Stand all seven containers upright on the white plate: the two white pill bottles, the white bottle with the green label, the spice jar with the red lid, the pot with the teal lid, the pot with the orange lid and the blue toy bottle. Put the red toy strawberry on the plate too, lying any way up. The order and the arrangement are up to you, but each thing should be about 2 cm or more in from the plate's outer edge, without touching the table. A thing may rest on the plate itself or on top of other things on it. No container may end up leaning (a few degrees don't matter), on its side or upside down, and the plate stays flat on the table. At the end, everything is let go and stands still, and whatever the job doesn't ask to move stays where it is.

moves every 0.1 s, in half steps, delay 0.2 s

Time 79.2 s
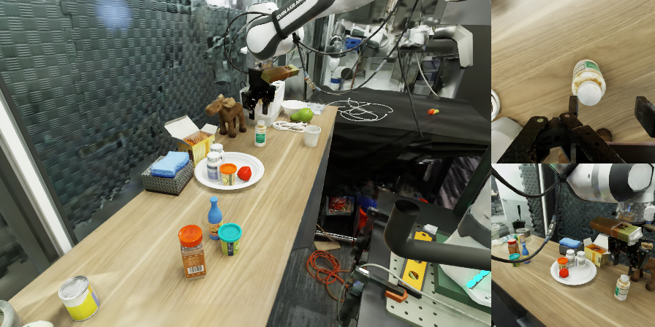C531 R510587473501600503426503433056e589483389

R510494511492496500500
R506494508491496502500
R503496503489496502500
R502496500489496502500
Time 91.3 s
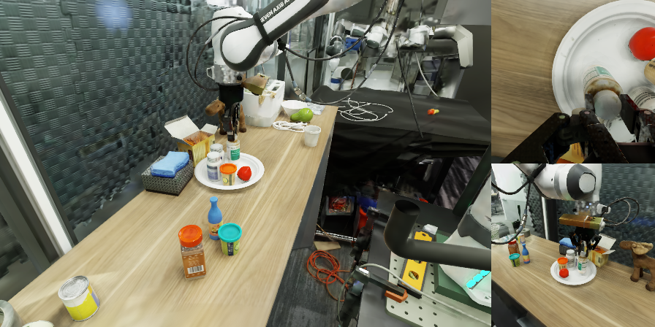C531 R488590435503600498483498402027e584481381

R485518511505506505490
R485514511505504503490
R487510511505504503490
R487510511503504503490
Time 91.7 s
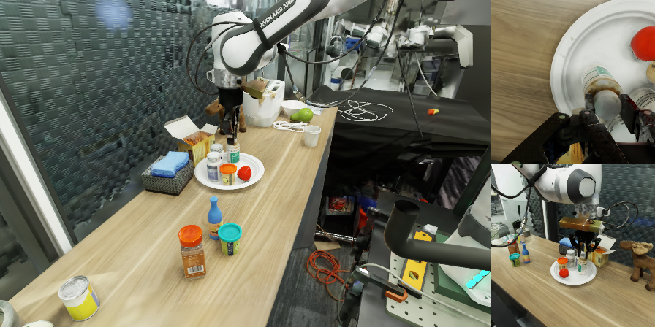C531 R488592435502600498482498402027e583482382

R488510509503506503490
R488510507503504503490
R490506506
R493504503
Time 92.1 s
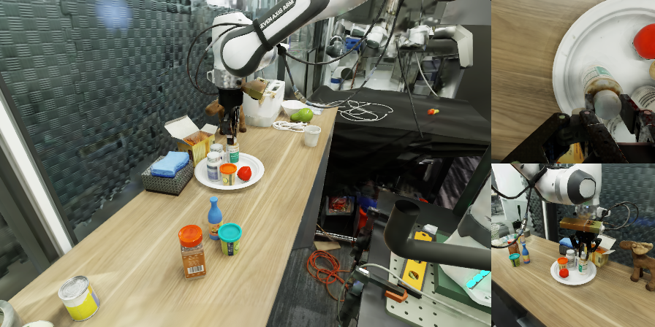C531 R487593436501600499481499402027e583482382

R496500501
hold
hold
R500496502
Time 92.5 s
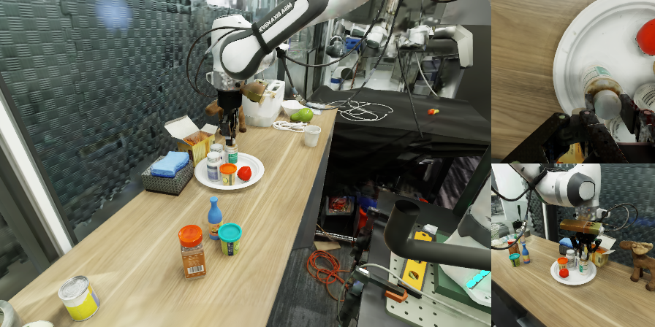C531 R486593436501600500480500402027e583483382

hold
R500498502500500500522
R500498500500500500522
R500500500500500500522
R502500499500500500515
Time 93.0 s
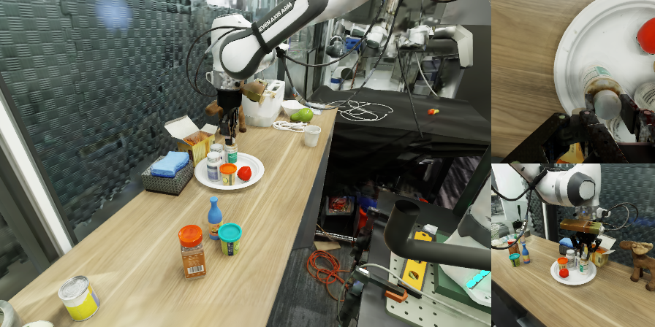C531 R486593437500600500480500402033e582483382

R502502499498500500506
hold
hold
hold
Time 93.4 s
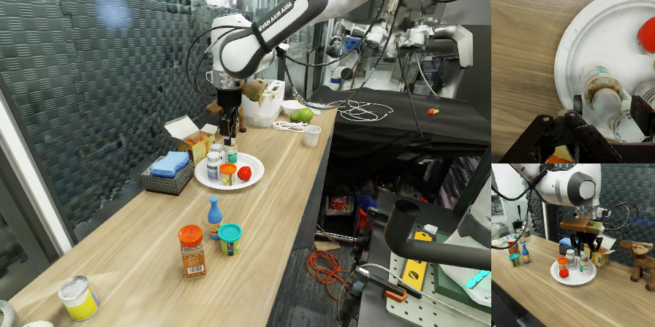C531 R486593437500600500480500402048e583483382

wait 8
R501482496
R501464496
R496450472
R495440450
R493446424500504500500
R493456406500508500500
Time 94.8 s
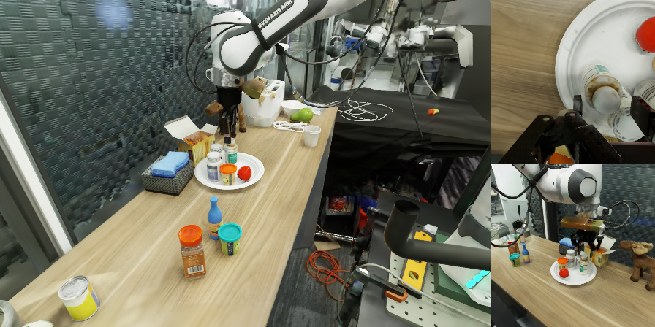C531 R485590436500600499480499402048e583482381

R498470397502514499528
R503478394500516498528
R504484394502518499527
R504486398502518500518
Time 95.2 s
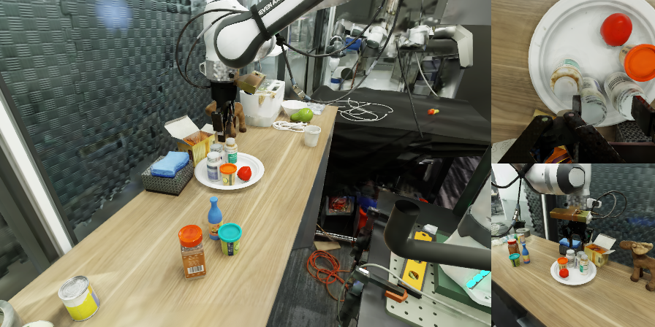C531 R482585423501600499476499403059e584478376

R503488400502518500509
R501490402501518502500
R499490401503520503500
R496492403503520503500
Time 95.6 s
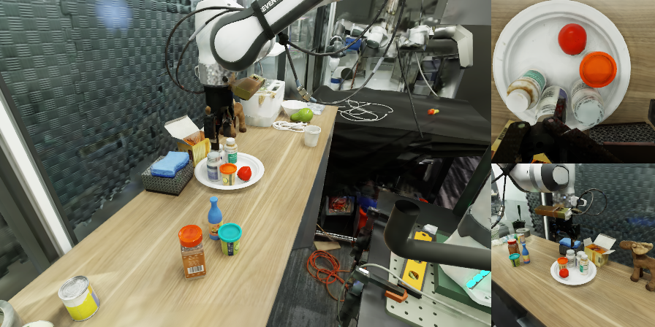C531 R481584409502600498468499405077e585475370

R494492402503518505500
R494492404503518505500
R494494404503518505500
R493494406503520505500
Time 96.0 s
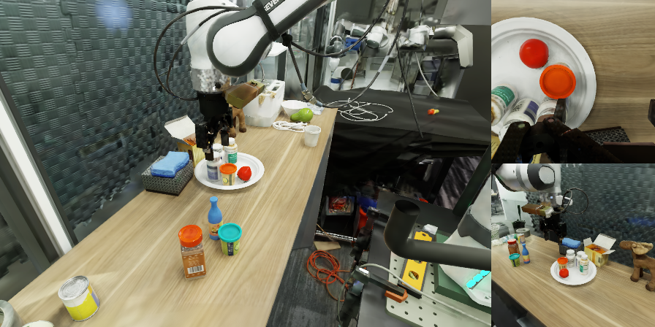C531 R480584395503600498460499408077e585473366

R494494404503520507500
R494492404503520507500
R494492404503518507500
R493492406503518505500
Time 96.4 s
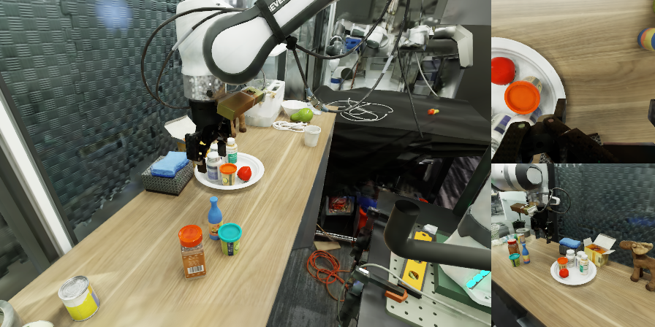C531 R478584381503600498453500412077e585472362

R493492406503518505500
R493494406503518505500
R493494406503518505500
R493494408503520505500
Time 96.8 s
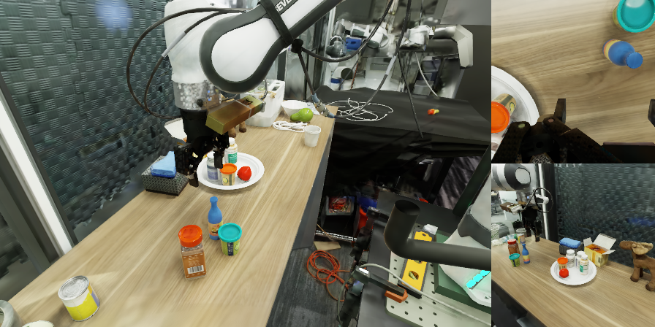C531 R477584367503600498446500416077e584471358

R493494408504520507500
R493494410504518507500
R493494416505514505500
R493494426505512505500
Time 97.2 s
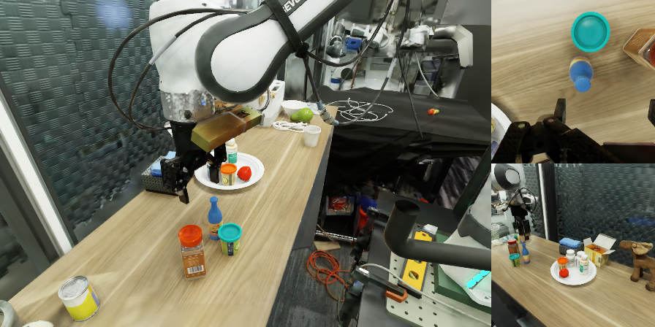C531 R475584352503600498438500421077e583471354

R493494441505510505500
R494496464505506505500
R492496471505504505500
R491496475505502505500
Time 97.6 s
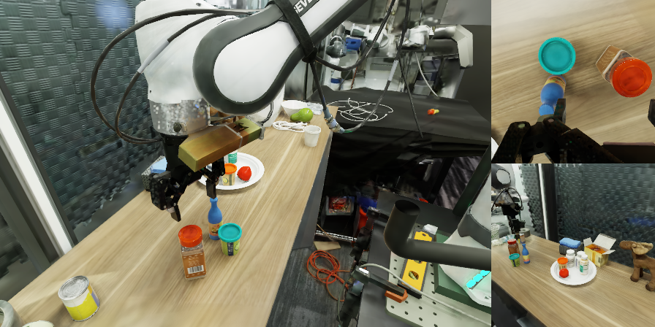C531 R474583342503600498434500424077e583471352

R492496473505502505500
R490496473503500505500
R489496475503500505500
R489496477503500505500
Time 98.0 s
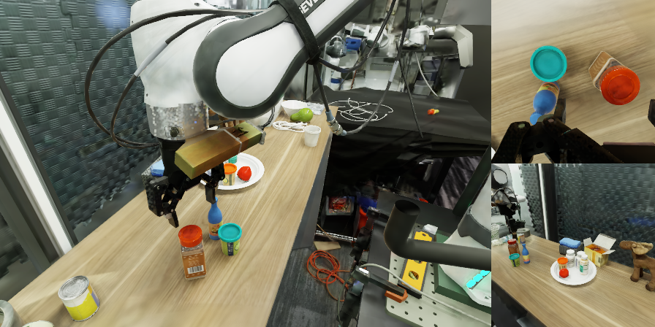C531 R474583338503600498434500425077e583471351

R487498476503500505500
R487498476503500505500
R488498483503502505500
R489498487503502505500
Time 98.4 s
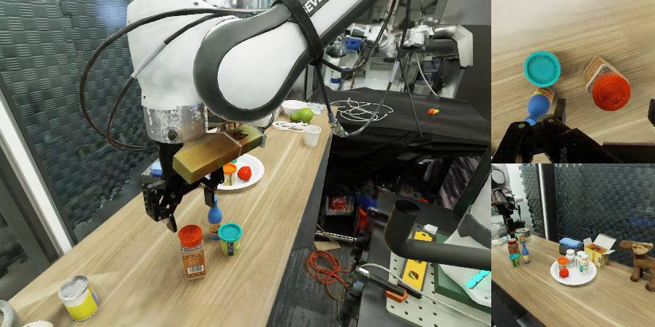C531 R474583336502600498434500425077e583471350

R487498493503502505500
R489500495
R489500495
R489500495
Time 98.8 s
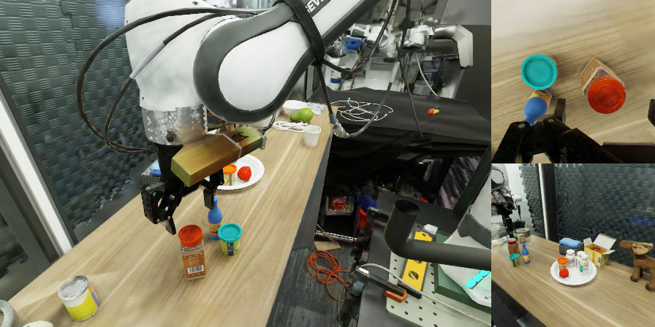C531 R474583335502600498434500425077e583471350

R489500493
R493500494
R495502497
hold
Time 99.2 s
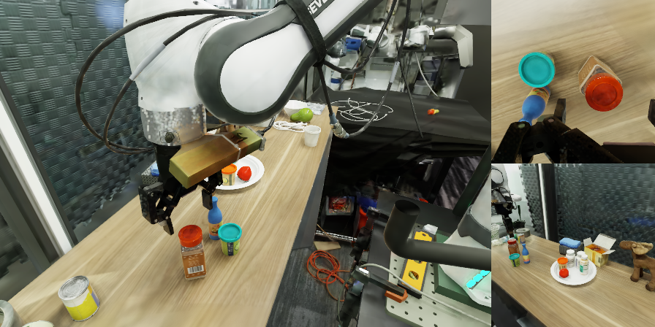C531 R473583334501600499434500425077e582471350

hold
hold
hold
hold
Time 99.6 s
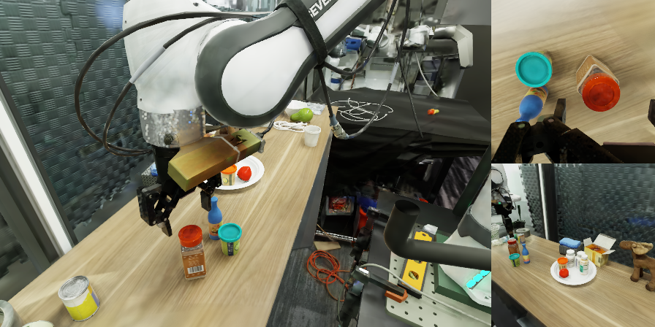C531 R473583334500600499434499425077e582472350

hold
R501514502
R501528502
R501536502
R503530503
R505528503
R505524505
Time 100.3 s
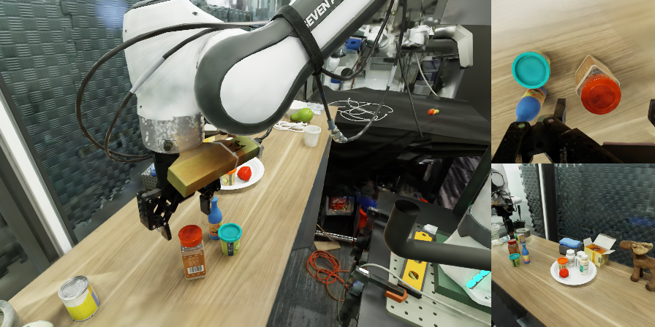C531 R472587334500600499434499425077e581473350

R507522506
R507522506
R509522506
R509522506
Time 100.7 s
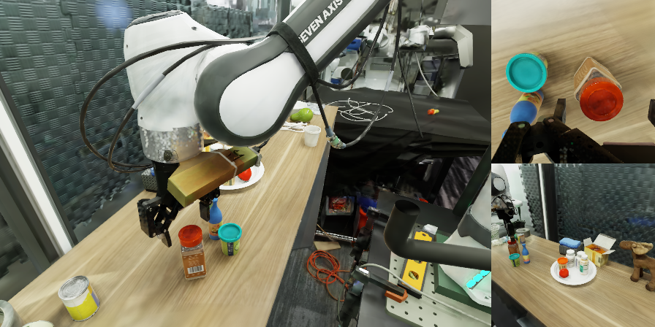C531 R472590334500600498434499425077e579474351

R509518506
R509512504
R509506504
R509504504
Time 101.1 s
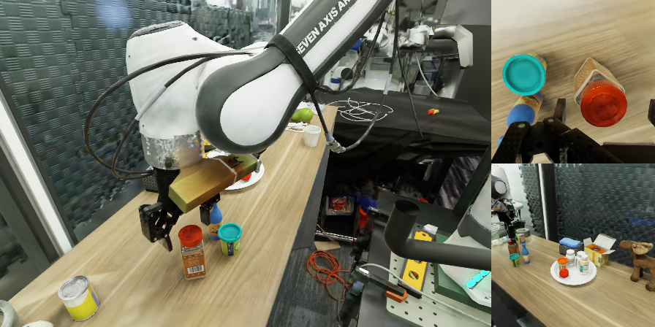C531 R472592334501600498434499425077e578474351

R509502504
R509502504
R509502504
R507498504
R505496503
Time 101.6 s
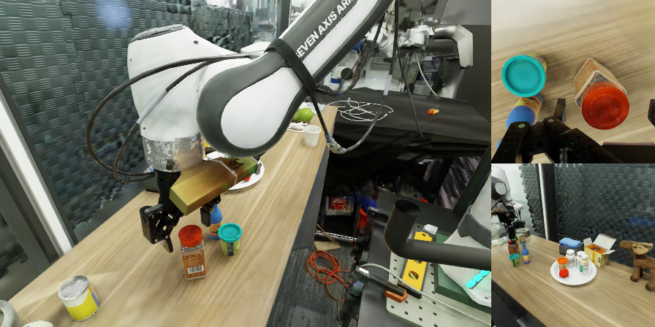C531 R472593334501600498434499425077e578475351

R506494501502500500460
R504494501502500500460
R504494501502498500460
R502496500500498500460
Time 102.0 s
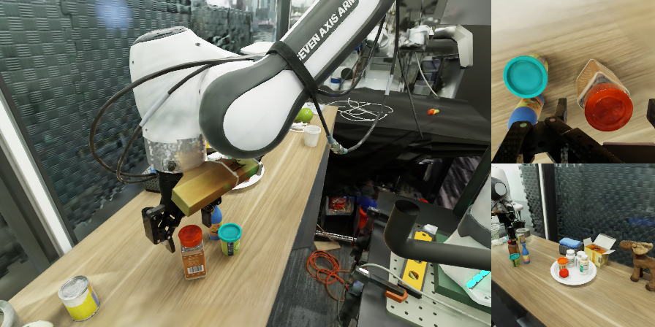C531 R473593334500600499434500425061e578474351

R502500500500500500460
R500502502500500500460
R500502500500500500460
R500502500500500498460
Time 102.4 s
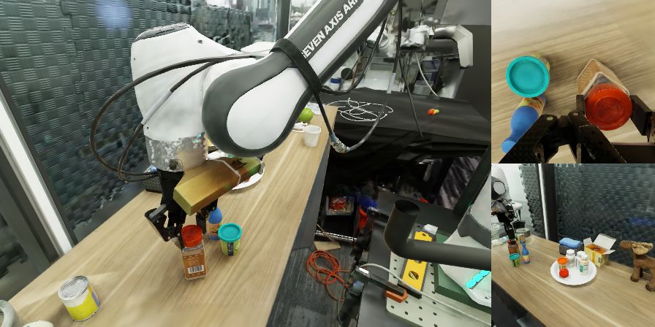C531 R473592334500600500434500425044e579474350

R500502500500500498460
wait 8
R500484500
R500466500
R500436502
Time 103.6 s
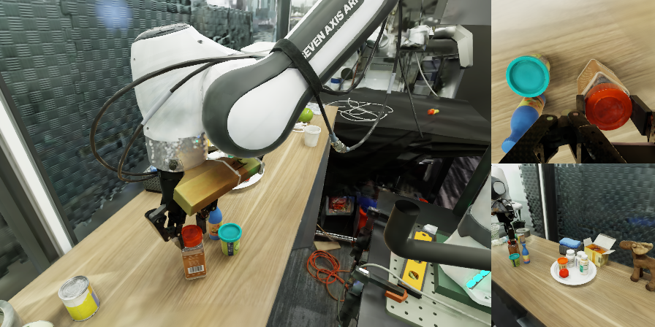C531 R473592335501600500434500425044e579474350

R498410501
R501390506
R504382507
R511386515493498503490
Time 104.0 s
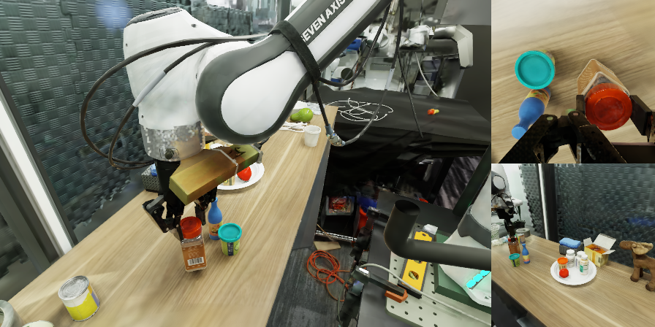C531 R473583337501600502433502426044e582472349

R515392524493496503490
R519404541494494501490
R520414554494494501490
R522428565494492501490
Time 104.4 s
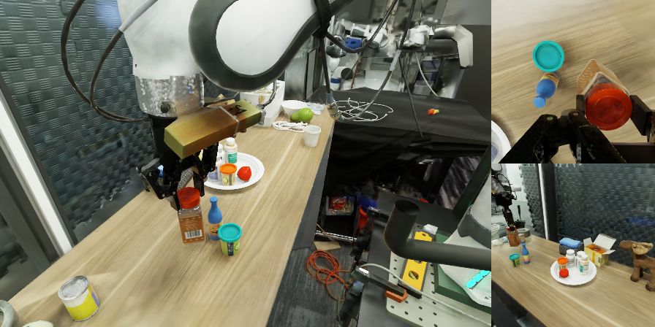C531 R474570340501600502433502426044e587469349

R524438573494492501490
R525454578494490501490
R526464580493490503490
R528476583491490502490
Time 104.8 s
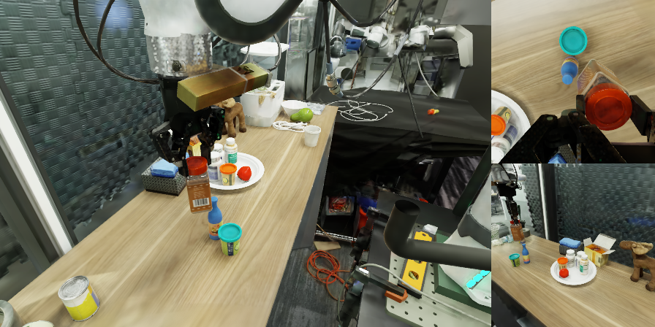C531 R477561352501600503434503425044e592466349

R532484584493490503490
R534492582494490501490
R534496582493490503490
R533498580493490503490
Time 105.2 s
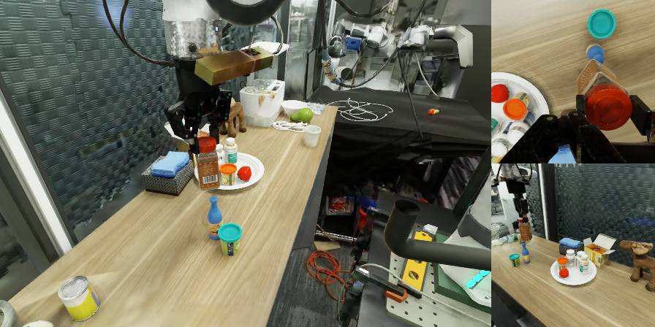C531 R480559366502600502436503423044e595465351

R533500580493490503490
R530500581495488505490
R528500581495488505490
R526500580494490507490
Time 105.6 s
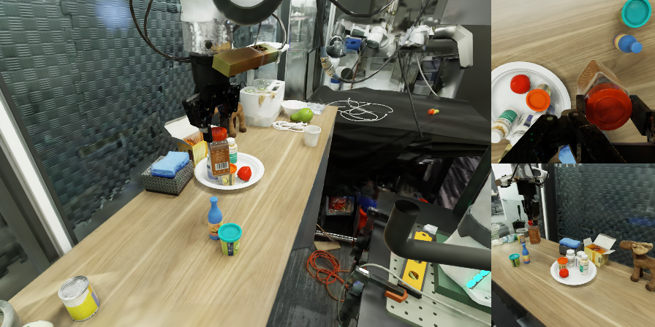C531 R485561382503600502439503421044e596465354

R524500582494490507490
R522500581494490507490
R519502583496490507490
R517504584496490509490
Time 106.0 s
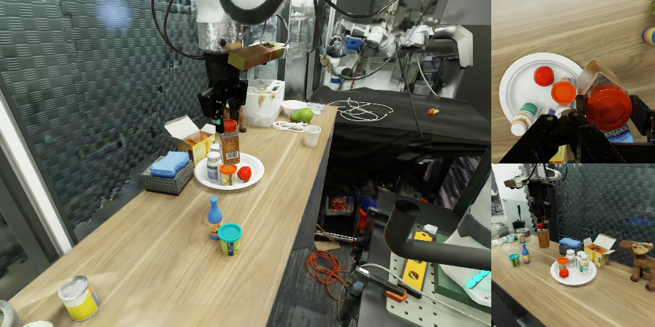C531 R489562394504600501441504419044e597465356

R513506583496488509490
R510508587496488509490
R506510588496490509490
R501508584496490509490
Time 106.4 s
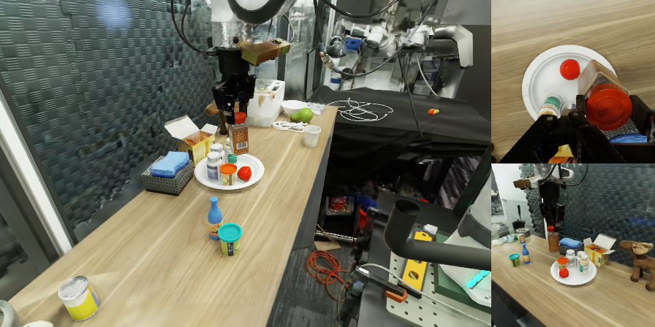C531 R494562408505600501444504417044e597466359

R494506577496492509490
R489504565496492509490
R484500543496494509490
R482500535496494509490
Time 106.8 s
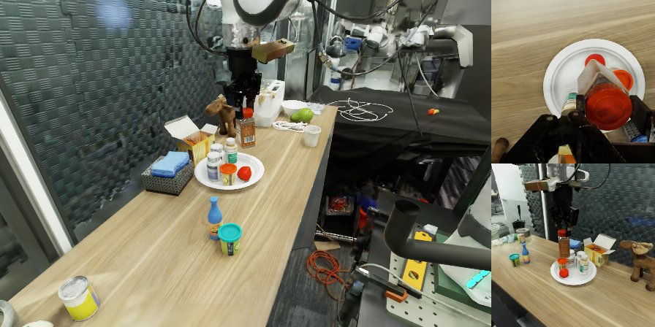C531 R498564420505600501446503416044e597467363

R482498531496494509490
R484498531496494509490
R485498529496496509490
R485498527496496509490
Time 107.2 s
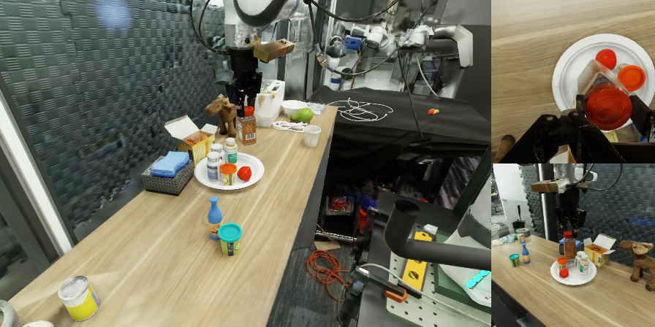C531 R499565424505600501447503416044e596467364

R484498525496496509490
R484498523496496509490
R484498523496496509490
R483498519496496509490
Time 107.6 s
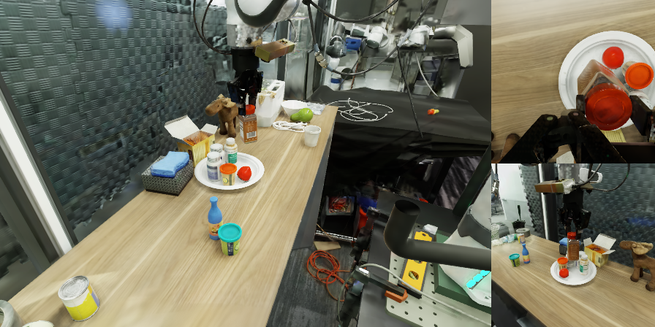C531 R500565428504600501446503416044e596468366

R482496514496496509490
R481496510496496509490
R480496506496496509490
R480496506496496507490
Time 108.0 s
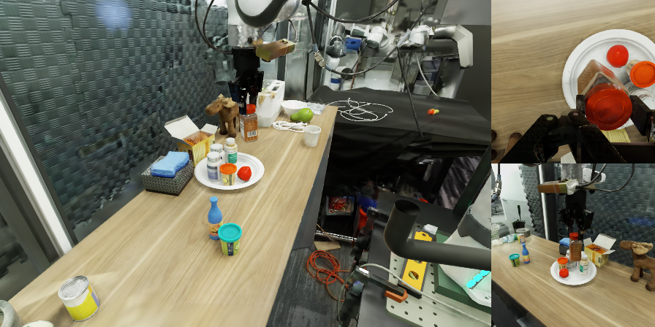C531 R500565429504600501446503416044e595468366

R482496506496496507490
R484498507498496508490
R487500503499498506490
R492500500
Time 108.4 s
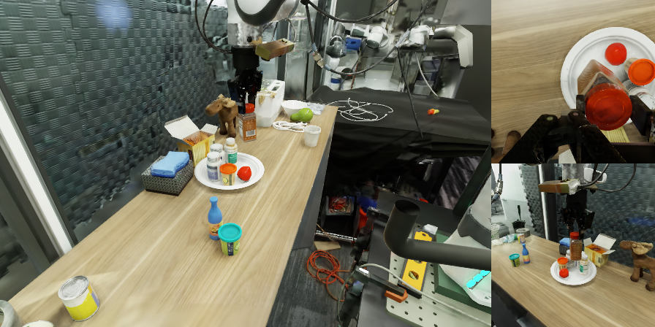C531 R499564430502600500447501415044e595468367

R495500497
R497500497
hold
hold
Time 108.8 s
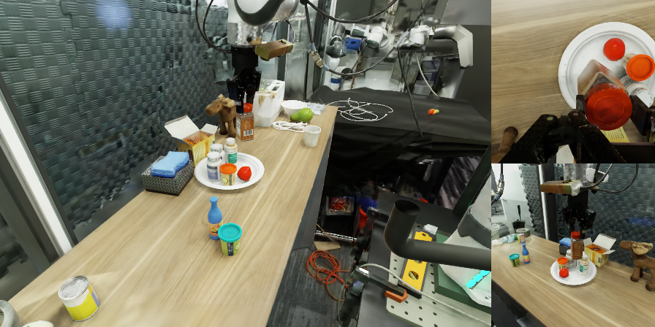C531 R497565430501600499448500415044e595469367

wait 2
R500526498
R499554498
R497578495
R499594494
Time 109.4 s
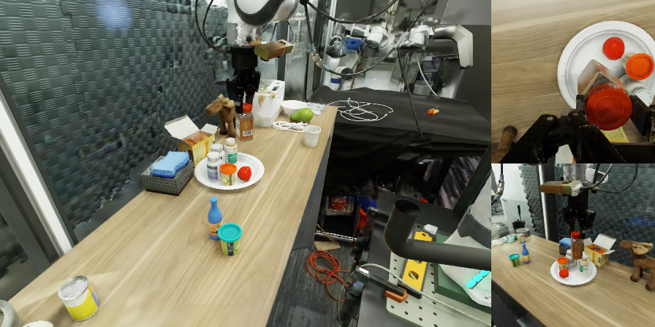C531 R497566430500600499448499415044e594469368

R501570494
R503562495
R505550495
R507548496
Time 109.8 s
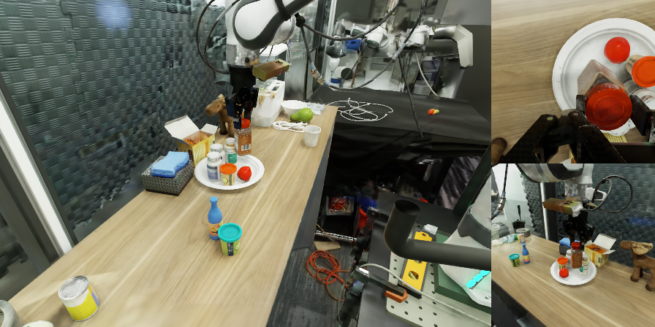C531 R496579429500600498448498414044e591471371

R507534496
R509532498
R509528498
R509526498
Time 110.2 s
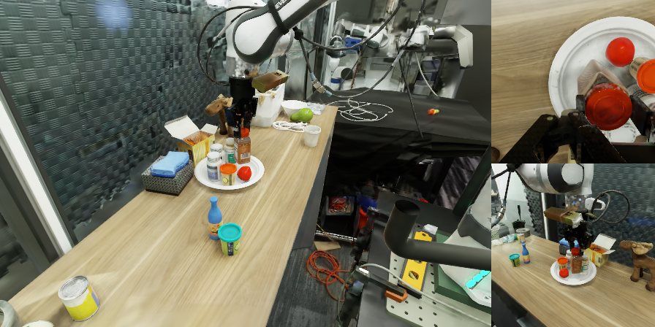C531 R495585429499600497448497414044e590473372

R511526498
R511524498
R510524500505500497490
R510522500505500497490
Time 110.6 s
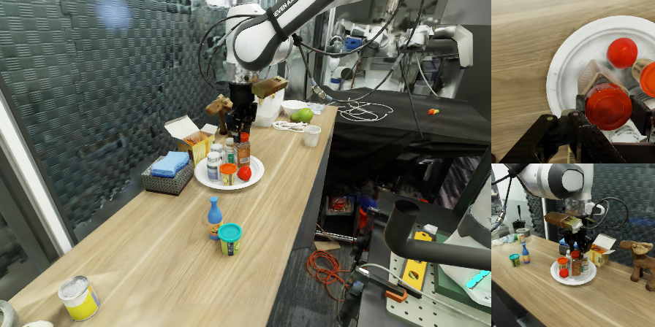C531 R495589429499600497448497414044e589474373

R510520500505500497490
R512514501505500497490
R512508501505500497490
R512504501505500495490
